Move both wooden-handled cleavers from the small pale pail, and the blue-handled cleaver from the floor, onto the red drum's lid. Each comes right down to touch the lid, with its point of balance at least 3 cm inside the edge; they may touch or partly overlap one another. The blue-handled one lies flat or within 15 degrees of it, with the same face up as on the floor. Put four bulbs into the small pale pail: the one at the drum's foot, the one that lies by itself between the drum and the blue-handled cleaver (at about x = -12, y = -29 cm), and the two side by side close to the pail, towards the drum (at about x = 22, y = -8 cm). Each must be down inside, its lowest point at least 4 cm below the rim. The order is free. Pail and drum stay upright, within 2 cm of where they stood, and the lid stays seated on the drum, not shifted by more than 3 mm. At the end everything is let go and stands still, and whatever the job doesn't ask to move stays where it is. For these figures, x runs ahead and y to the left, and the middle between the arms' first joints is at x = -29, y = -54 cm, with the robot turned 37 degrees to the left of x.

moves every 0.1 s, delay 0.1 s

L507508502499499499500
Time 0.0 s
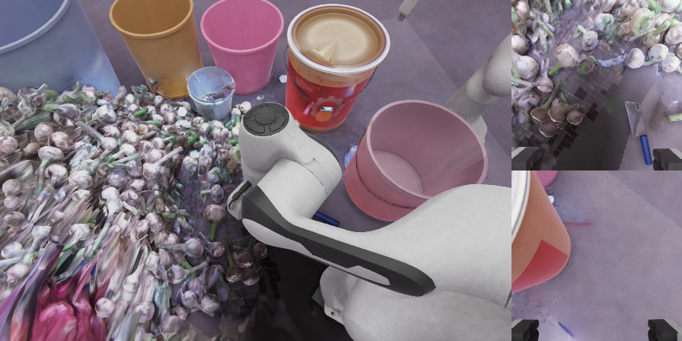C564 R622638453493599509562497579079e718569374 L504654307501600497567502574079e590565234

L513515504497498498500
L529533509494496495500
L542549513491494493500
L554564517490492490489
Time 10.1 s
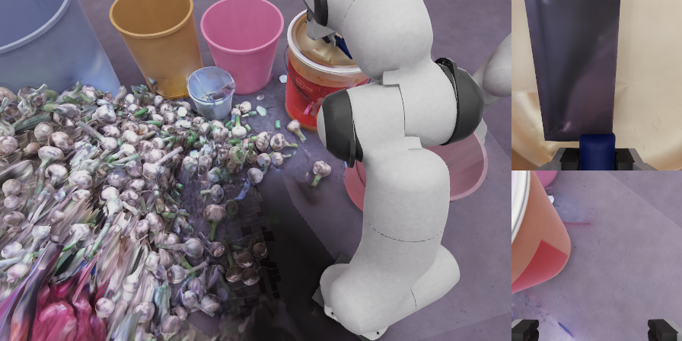C564 R622638453493599509562497579079e718569374 L563639417519594473590494542024e551584312

L497493498499500509490
L497490495500500510490
L497491494500500510490
L497493494500500509490
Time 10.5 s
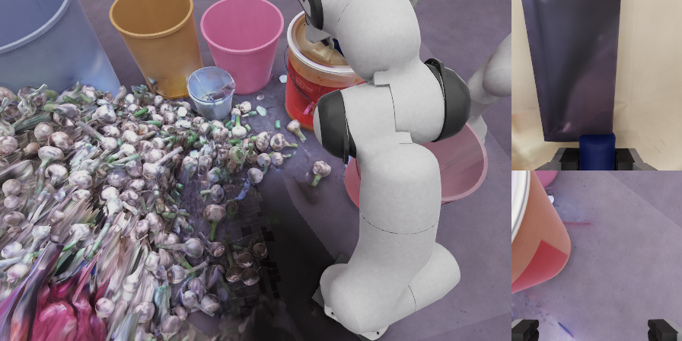C564 R622638453493599509562497579079e718569374 L563642418519594472590494542024e551586314

L497495494500500509490
L497496494500500509490
L497497494500500509490
L497496494500500509490
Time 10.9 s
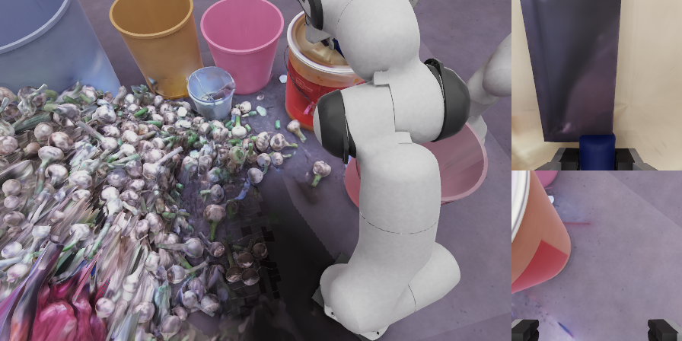C564 R622638453493599509562497579079e718569374 L563642418519594472590494542024e551587314

L497496494500500509490
L497496494500500509490
L497496494500500509490
L497496494500500509490
L497496494500500509490
L497496494500500508490
L497496494500499508490
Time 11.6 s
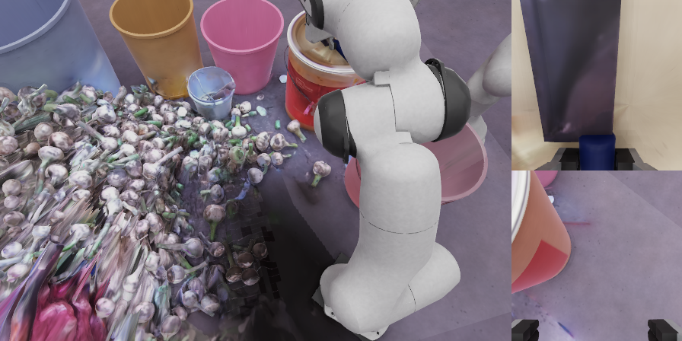C564 R622638453493599509562497579079e718569374 L563642418518594472591495542024e551586315

L497496494500499508490
L497496494500499508490
L497496494500499507490
L497496494500499506490
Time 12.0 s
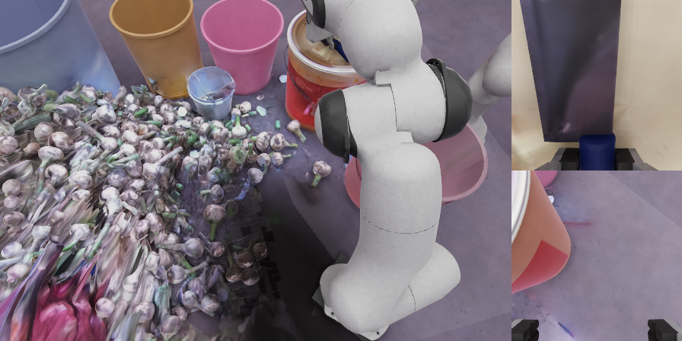C564 R622638453493599509562497579079e718569374 L563642419516595472591497541024e552586315

L497496494500498506490
L497496494500498506490
L497496494500498506517
L497496494500498506517
L497496494500498506517
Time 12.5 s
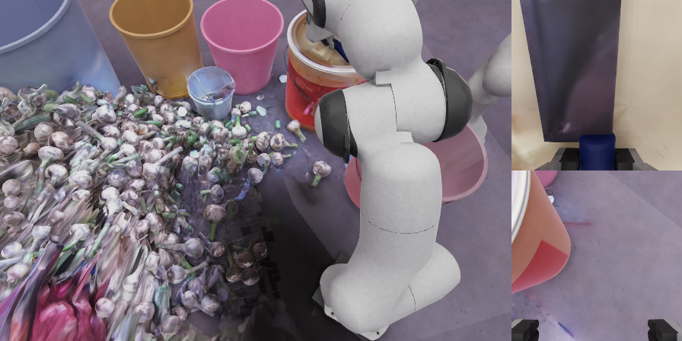C564 R622638453493599509562497579079e718569374 L563643419515595473591497541038e552586315

L498493494500498505500
L500500500500500500500
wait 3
L499489499
L498479499501500500500
L492468498503498501500
L485458498505496502500
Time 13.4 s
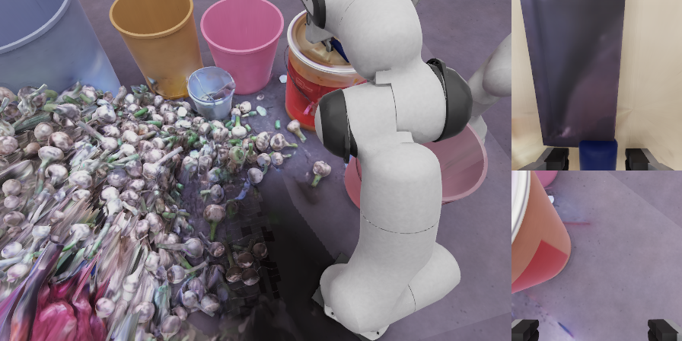C564 R622638453493599509562497579079e718569374 L563643419515595473591497541040e551586314

L468455497509493504500
L454456495512489506500
L433465493515485508509
L419475488516482510509
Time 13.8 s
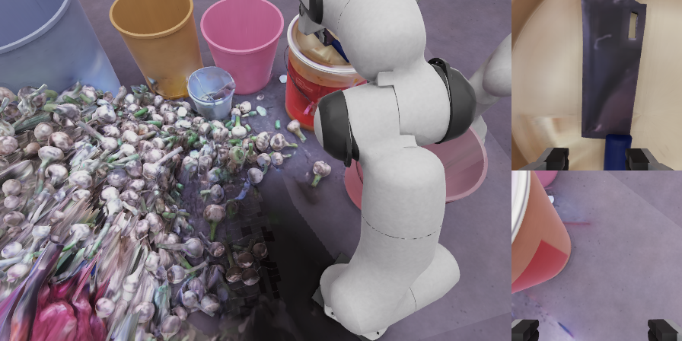C564 R622638453493599509562497579079e718569374 L552634422513598485588496548042e550583310

L411486483515481512515
L408493480514481513509
L413505478513482514514
L417515479513483515509
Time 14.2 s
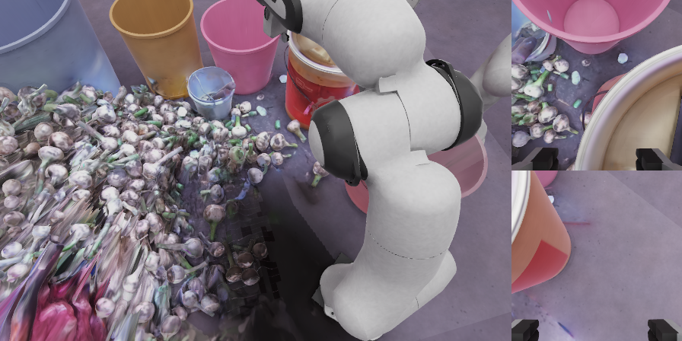C564 R622638453493599509562497579079e718569374 L522635421503600503578495562058e545577302

L425529479512485516514
L431539479511486516509
L439546479510488515513
L444548480509489514508
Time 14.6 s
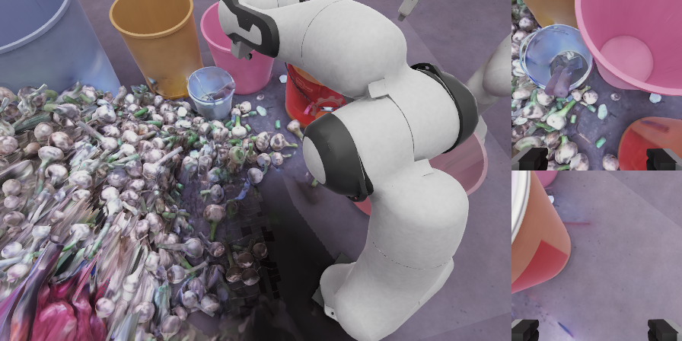C564 R622638453493599509562497579079e718569374 L498649417487598515570498571073e542575298

L452542482508492512506
L458538486507493510500
L467527491506495507500
L474518495505495506500
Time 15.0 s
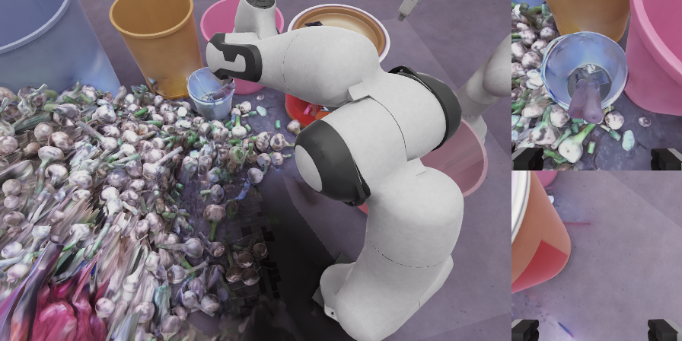C564 R622638453493599509562497579079e718569374 L485665412476595521566500575077e539577299

L484505498504496504500
L490496500503496503500
L495490501502497502500
L496487501501497502500
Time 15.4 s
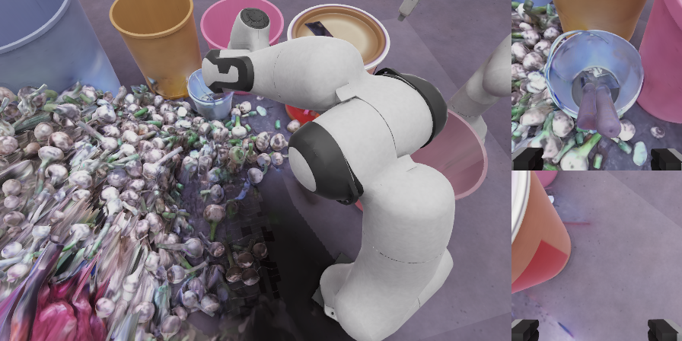C564 R622638453493599509562497579079e718569374 L482669411474594523566500575077e537578300

L496488501501497502500
L496488501501497502500
L496488501
L497489501
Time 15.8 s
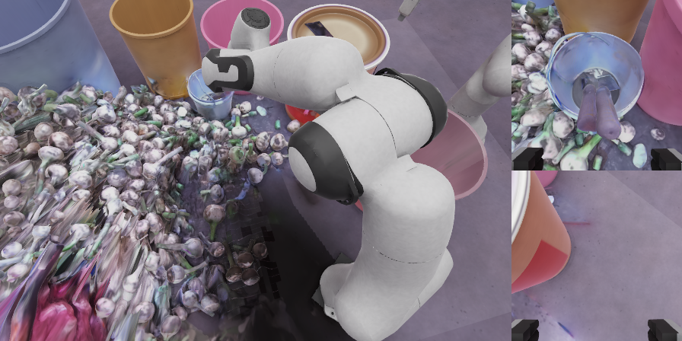C564 R622638453493599509562497579079e718569374 L481669412473593523564500577077e537578300

L498491500
L499495499
L500499498
L501501498
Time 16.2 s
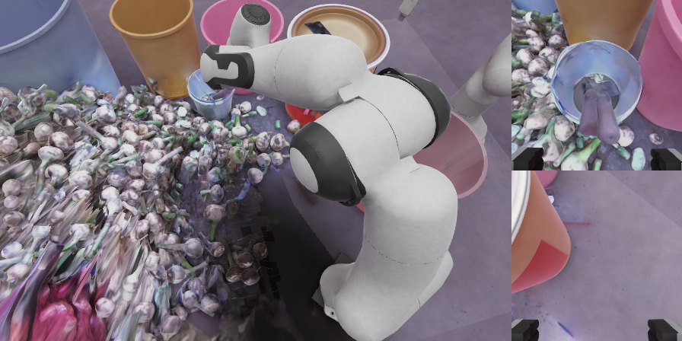C564 R622638453493599509562497579079e718569374 L480666412471593524564500577077e538577299

L501502499
L501501500
hold
hold
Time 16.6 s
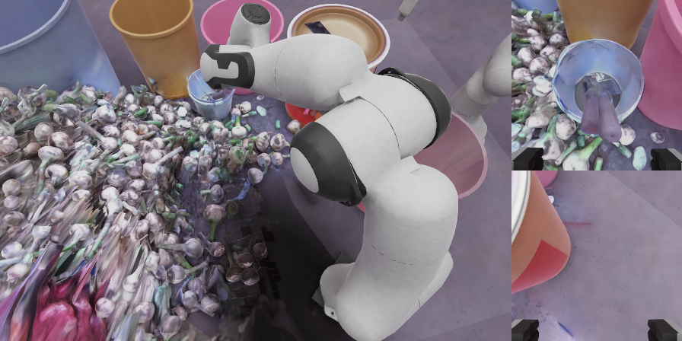C564 R622638453493599509562497579079e718569374 L481666412471593523564500577077e538577299

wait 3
L503510502499504502500
L507520503498509504500
L509531505497512506500
L511540506497514507500
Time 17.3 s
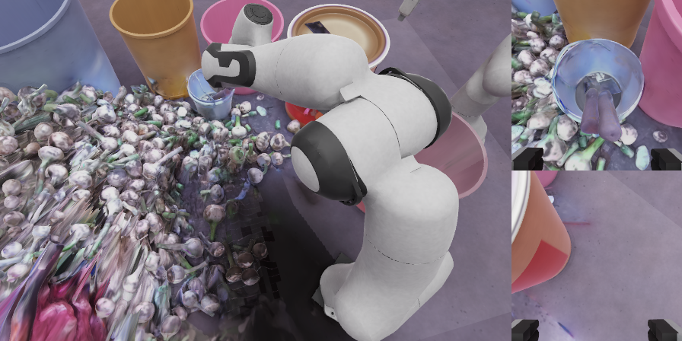C564 R622638453493599509562497579079e718569374 L482668412469592522567505574077e538578300

L502541508500509503500
L492538510502502500500
L483532511504495496500
L476526513506491495500
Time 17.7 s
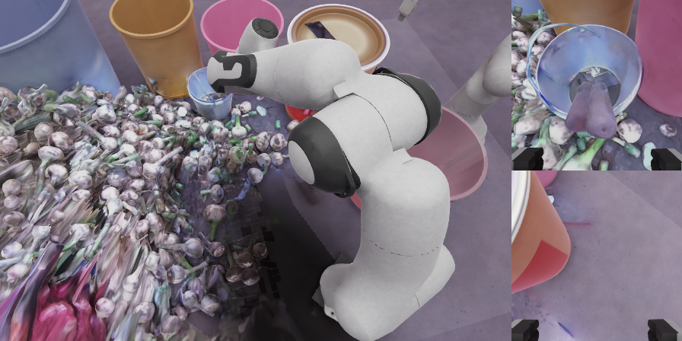C564 R622638453493599509562497579079e718569374 L482678412468592522570508571077e537581304

L478522515506491495500
L482521516506493495500
L488520514505495495500
L492519513505497495500
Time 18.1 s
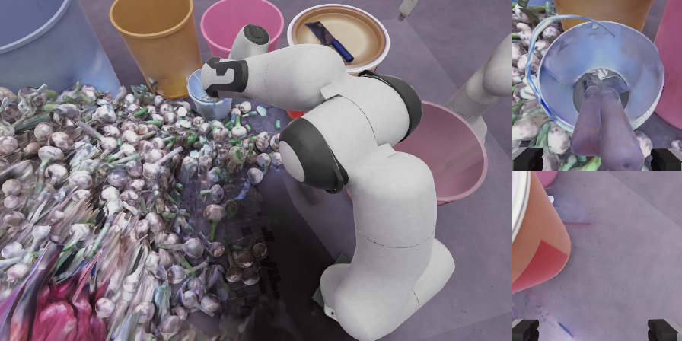C564 R622638453493599509562497579079e718569374 L477682414467592522565505576077e534585306

L494516511504498496500
L495514509504499496500
L496511508504499496500
L496509508504499497500
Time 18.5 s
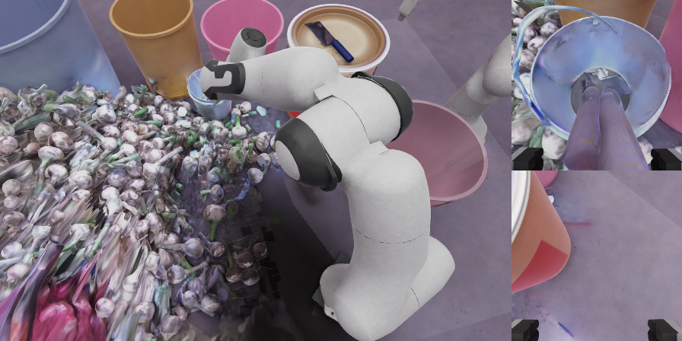C564 R622638453493599509562497579079e718569374 L476685415468592522564504577077e533587308

L497508507503500497500
L497507507503500497500
L497508507503500497500
L497508507503500497500
L497508506503500497460
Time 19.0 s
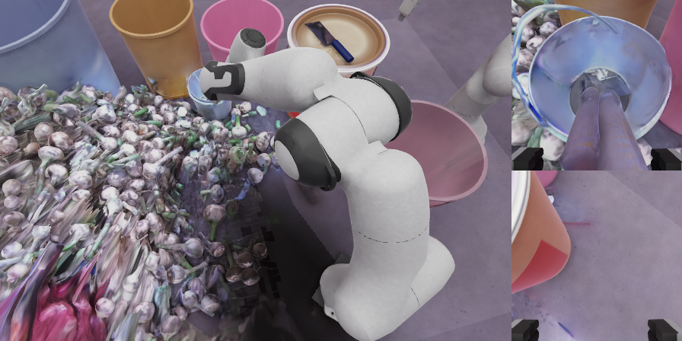C564 R622638453493599509562497579079e718569374 L476685416469592523563503577077e533588308

L497506504502501498460
L498503503501501499460
L500501501500501499460
L500501500500501499460
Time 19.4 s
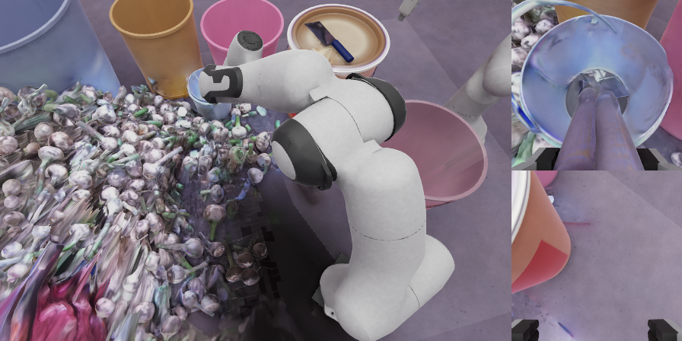C564 R622638453493599509562497579079e718569374 L475686417470592524563500577051e532589309

L501501500500501499460
hold
L502501500
L502501501
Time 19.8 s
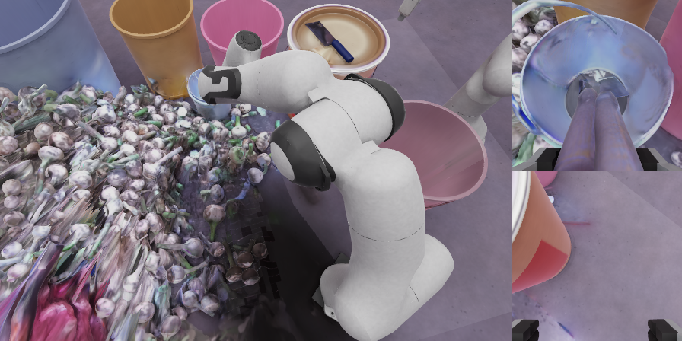C564 R622638453493599509562497579079e718569374 L475686417470592525564500577050e532589309

L502501501
L502501501
L502501501
L502501501
L502501501
L502501500
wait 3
L502497499
L502494498
L503488496
L504483494
L507473491501501502490
L509463487502501502490
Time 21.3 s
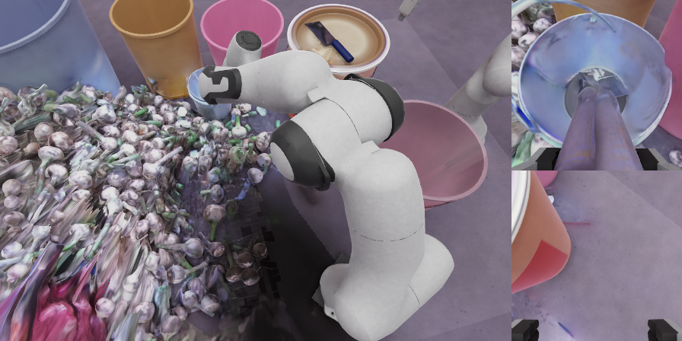C564 R622638453493599509562497579079e718569374 L476686417471592525564499577051e532588308

L513446481504502504490
L518431474506503506490
L527415464508503509490
L534406455510502512490
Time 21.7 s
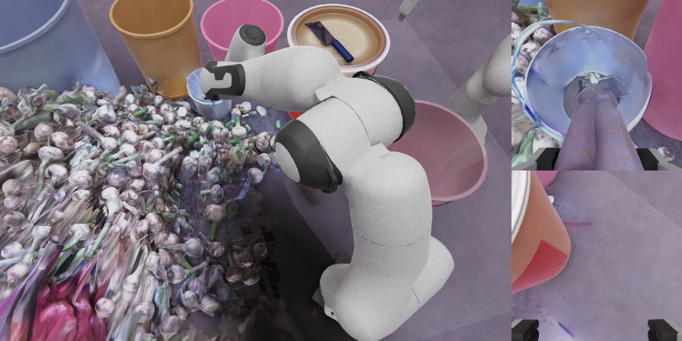C564 R622638453493599509562497579079e718569374 L479676417470590530566497575051e536582303

L546406446507498514490
L555410440505494514490
L564416440504490515490
L568421442503488515490
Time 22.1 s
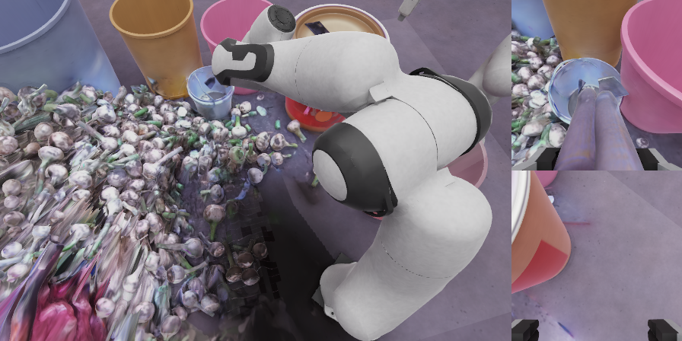C564 R622638453493599509562497579079e718569374 L493652409460584536566499575051e547569289

L569424450506490519490
L567425459510492522490
L569431471515499525490
L571437479519504526490
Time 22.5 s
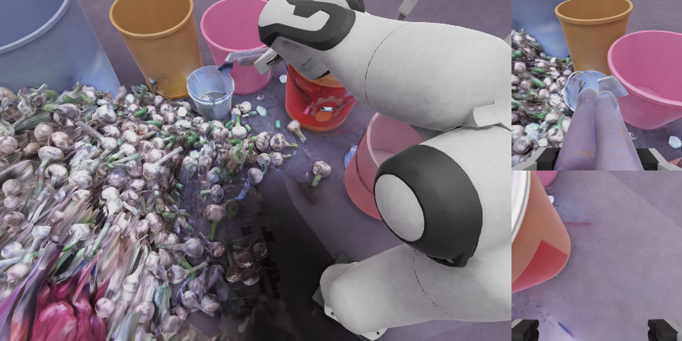C564 R622638453493599509562497579079e718569374 L516632403443573538561506579051e560561274

L575449487520509523490
L578459491520513521490
L579471495519516518490
L580479497518518516490
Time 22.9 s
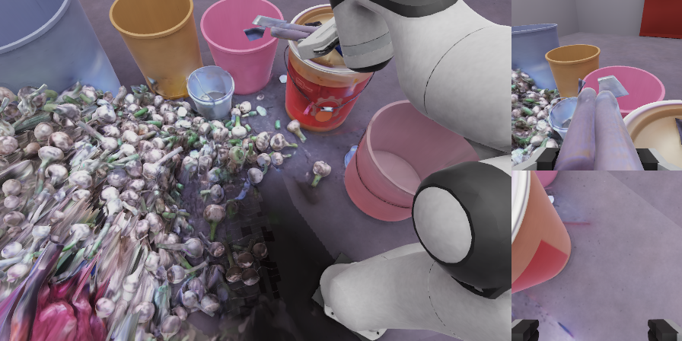C564 R622638453493599509562497579079e718569374 L542621407438552559571506570051e566560267

L578487498517519514490
L577493498516520512490
L566499498514518509490
L557504499512516506490
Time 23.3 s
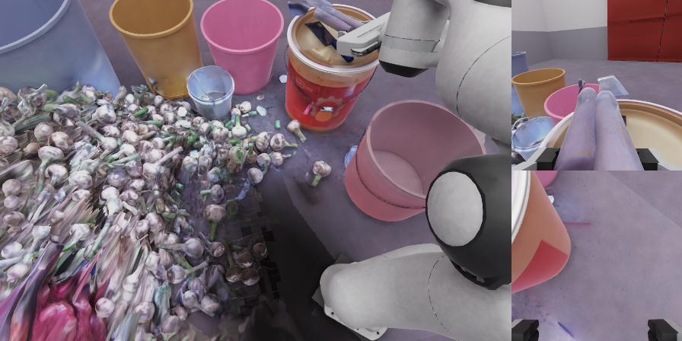C564 R622638453493599509562497579079e718569374 L569621409448537577584506554051e569560267

L541511500509513504490
L529517501508510503490
L515520500507506503490
L506520499506504503490
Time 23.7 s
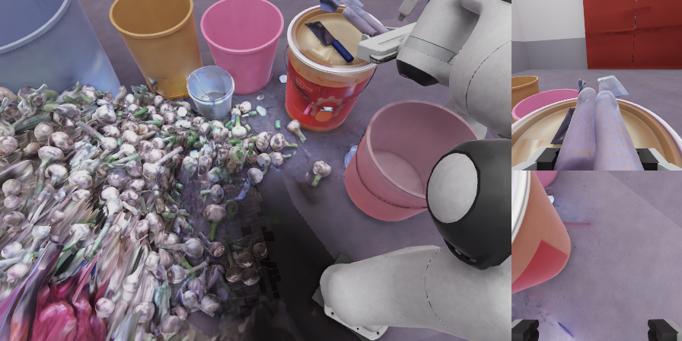C564 R622638453493599509562497579079e718569374 L582627410458532585590505543051e570560270

L500517497505501503490
L496513496505500502490
L495508495506500502490
L495504494506500502490
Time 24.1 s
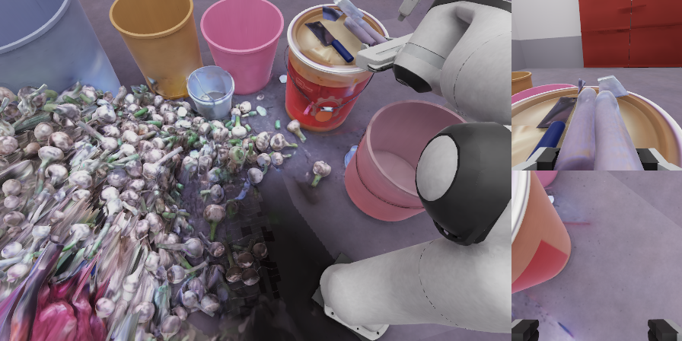C564 R622638453493599509562497579079e718569374 L584634412459533585591505542051e570561274

L495501493506500503490
L495500493506500503490
L495498493506500503490
L494497493506501503490
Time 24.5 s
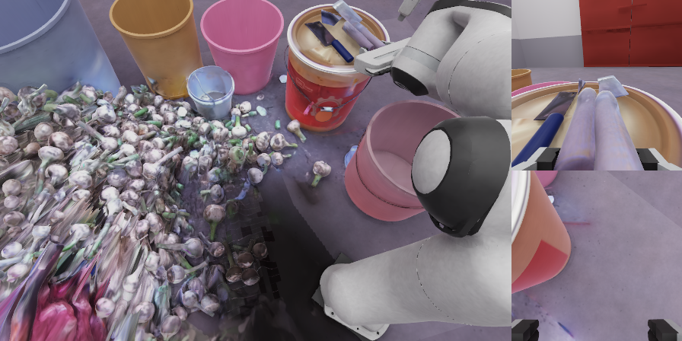C564 R622638453493599509562497579079e718569374 L584637412459532585591505542051e569562276

L494495493506501503490
L494494493506500503490
L494492493506500502490
L494492493506500502490
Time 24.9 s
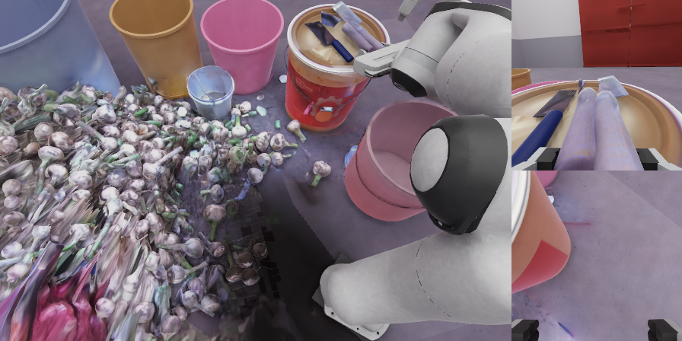C564 R622638453493599509562497579079e718569374 L584638412459532585591505542051e569562276

L494492493506500502490
L494492493506500503490
L495492493505500502490
L496493493503501502490
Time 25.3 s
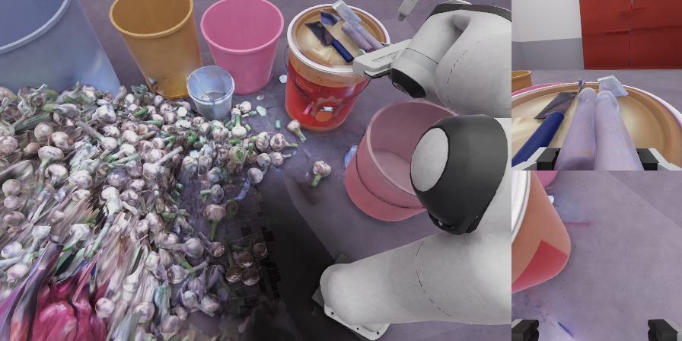C564 R622638453493599509562497579079e718569374 L583638411458529586590505542051e569562276

L497492493
L496492494
L497494495
L499497497
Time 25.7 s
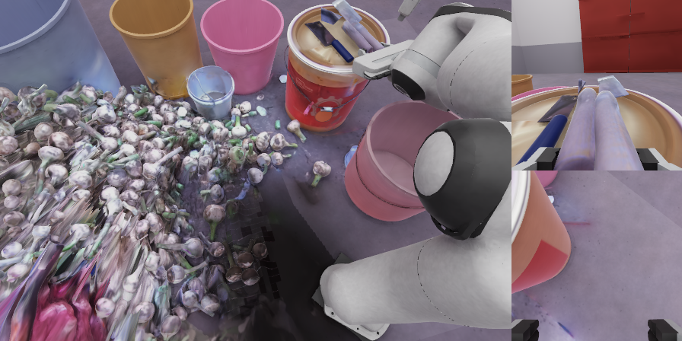C564 R622638453493599509562497579079e718569374 L582636410458527587591505542051e570561274

hold
L501502501
L501503502
L500502502
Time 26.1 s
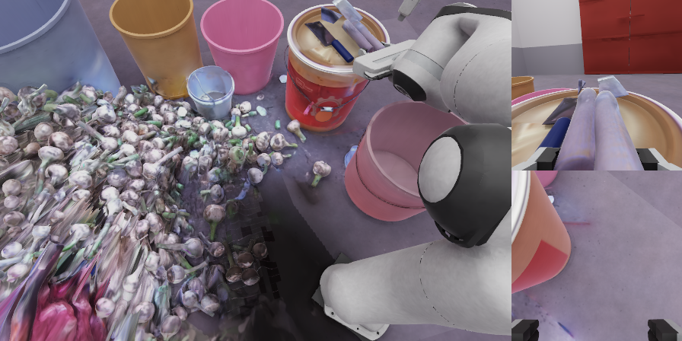C564 R622638453493599509562497579079e718569374 L582635409458527587591505542051e570561273

L500502502
L500502503
L501501503
L501501503
L501501503
L501501503
L501501503500500500517
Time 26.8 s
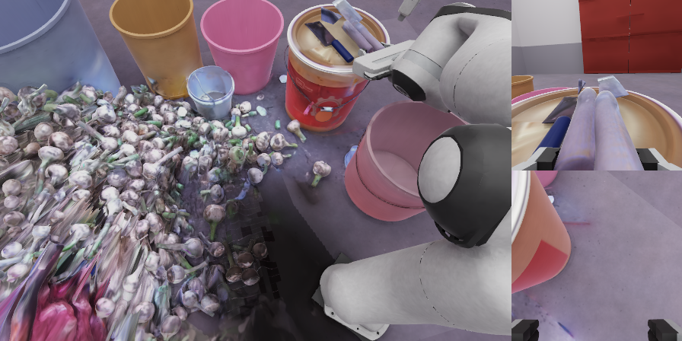C564 R622638453493599509562497579079e718569374 L582636409459527587591505542051e570561273

L501501503500500500517
L501501503500500500517
L500502502
L500504501
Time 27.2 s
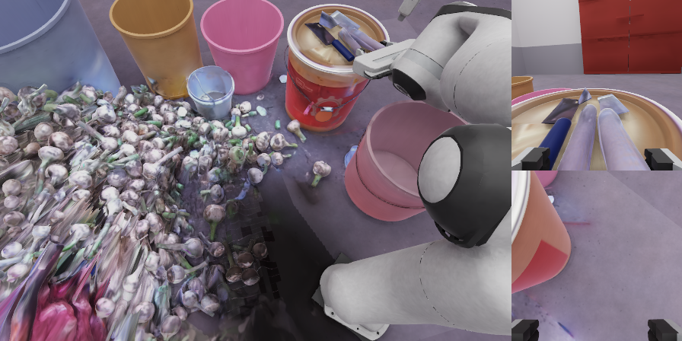C564 R622638453493599509562497579079e718569374 L582635410459527587591505542067e570561273

L500504501
L500504501
L501493500499499499500
L502482499
L504471494497496497500
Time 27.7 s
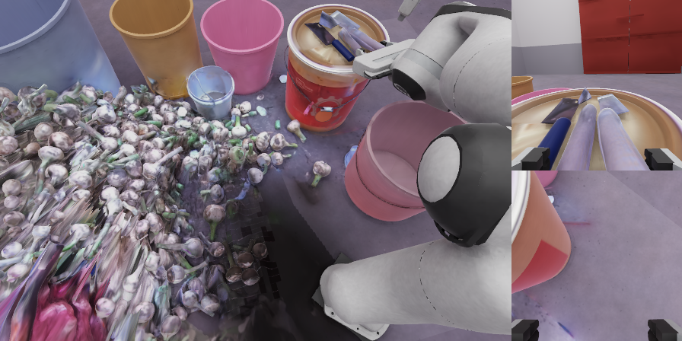C564 R622638453493599509562497579079e718569374 L582634410459526587591504542067e570561273

L505464487495494496500
L505466475491490494500
L505471464489487492500
L502487450483483488500
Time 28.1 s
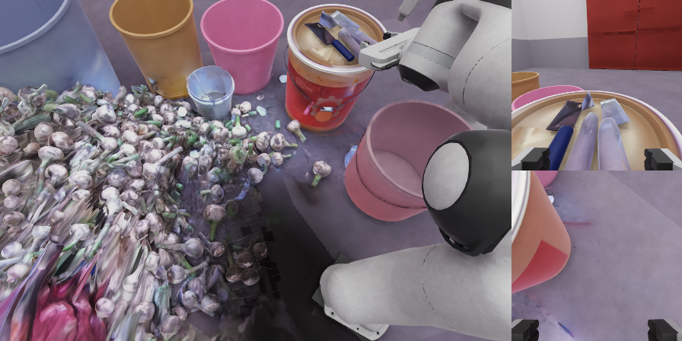C564 R622638453493599509562497579079e718569374 L583627408453536581587502549067e571560269

L497503438479480485500
L487521427474476481495
L480534419471474478495
L473544416469473473500
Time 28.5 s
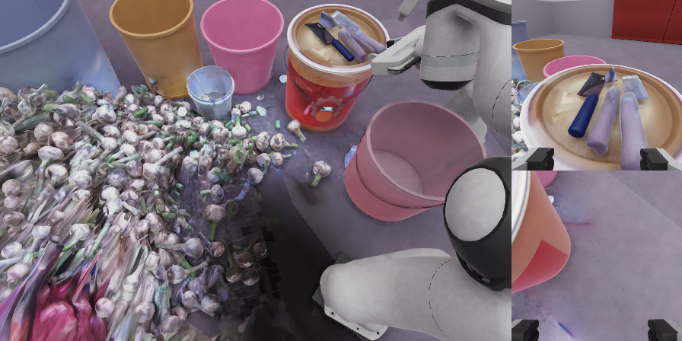C564 R622638453493599509562497579079e718569374 L583631394447563557574501568059e572559260

L469549416469473469500
L468551420471473464496
L470552425473472462500
L472551434477471460493
